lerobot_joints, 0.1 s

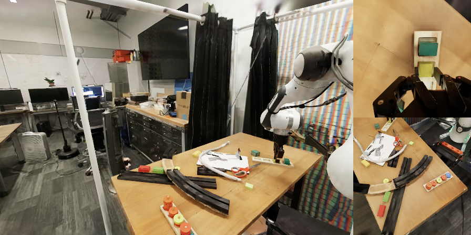R joints -57 34 -5 -109 6 143 -89, 305 -553 30, 0 0 -100, -40 92 0, 34. Camera 134 463 518, 69 -68 -24, -71 -71 -3
{"j1.pos": -56.8, "j2.pos": 34.2, "j3.pos": -4.6, "j4.pos": -108.9, "j5.pos": 6.3, "j6.pos": 143.0, "j7.pos": -89.0, "grip.pos": 40}

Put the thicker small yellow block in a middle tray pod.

{"j1.pos": -56.3, "j2.pos": 30.7, "j3.pos": -5.0, "j4.pos": -109.8, "j5.pos": 5.9, "j6.pos": 140.4, "j7.pos": -88.4, "grip.pos": 48}
